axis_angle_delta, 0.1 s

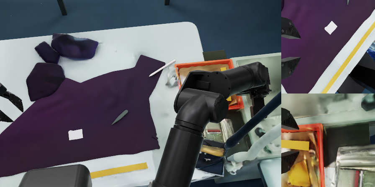R 454 -639 74, 28 -3 -96, 4 100 -2, 50. L 420 228 195, -27 -26 -93, -71 71 0, 43. Camera -15 -182 1212, 41 -5 -91, -12 -99 0

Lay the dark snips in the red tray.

right position: -4.8 -2.2 1.5; rotation: -0.25 0.90 0.35 9.9; gripper: 5.5
left position: 0.0 0.0 0.0; rotation: 0.67 -0.36 -0.65 0.1; gripper: 4.4
